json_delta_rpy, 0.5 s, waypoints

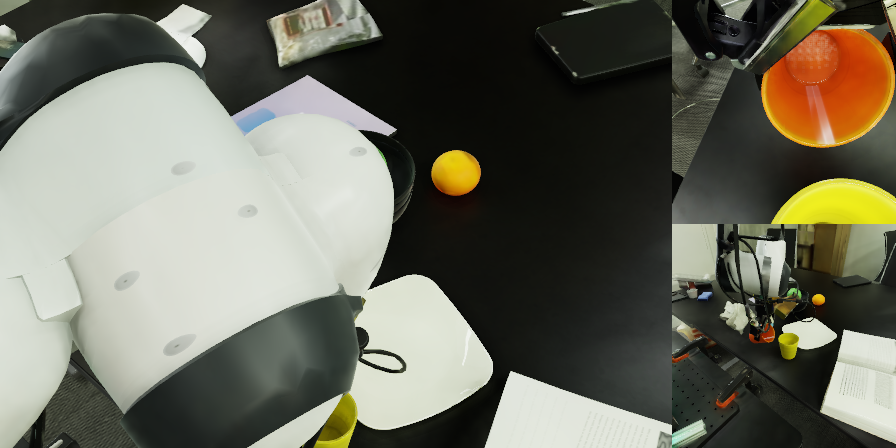R 425 86 70, -6 17 -98, 96 27 -1, 73. Camera 103 -364 958, 50 45 -74, 67 -74 0

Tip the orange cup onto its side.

{"arm": {"position": {"x": -4.2, "y": 17.2, "z": -12.8}, "rotation": {"roll": 18.8, "pitch": 4.7, "yaw": 4.3}, "grip": 0.40}}
